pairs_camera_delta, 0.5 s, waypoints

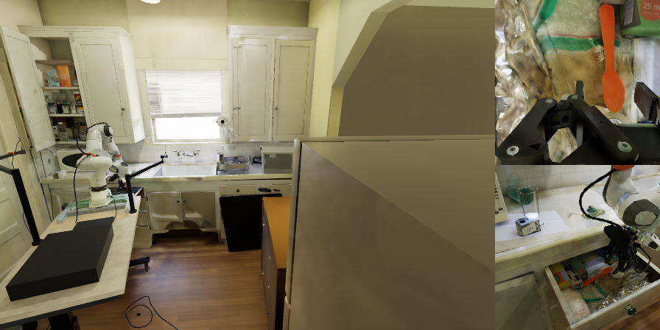R -1331 281 2418, -34 85 40, -4 -44 90, 52. Camera 1070, 0 -95 -30

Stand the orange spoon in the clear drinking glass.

position x=+1 y=-6 z=+15 rotation rx=+0.0 ry=+0.5 rz=+0.1 grip=-1
